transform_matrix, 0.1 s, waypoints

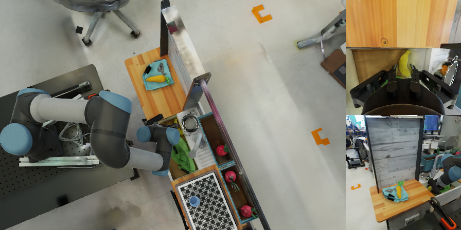R 607 -102 -50, 54 4 -84, 84 6 54, 36. Camera 533 -297 1481, 6 17 -98, 94 -33 0
matrix: -0.071 0.841 0.536 0.607 0.997 0.060 0.038 -0.102 0.000 0.538 -0.843 -0.050; gripper: 0.036

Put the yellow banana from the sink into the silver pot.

matrix: -0.075 0.839 0.539 0.613 0.997 0.064 0.039 -0.102 -0.002 0.540 -0.841 -0.059
